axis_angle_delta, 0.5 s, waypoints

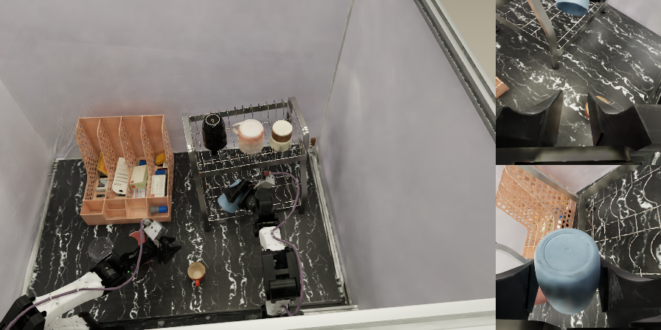R 426 -196 185, 87 43 -24, 12 -66 -74, 71. L 243 12 189, 58 -77 -27, -77 -62 14, 33. Camera -320 -183 1419, 57 -5 -82, -8 -100 0

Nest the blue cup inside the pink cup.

right position: -6.0 4.5 1.2; rotation: 0.58 0.82 0.04 23.5; gripper: 3.0
left position: -1.1 -5.1 4.4; rotation: -0.86 -0.42 0.29 29.8; gripper: 3.4
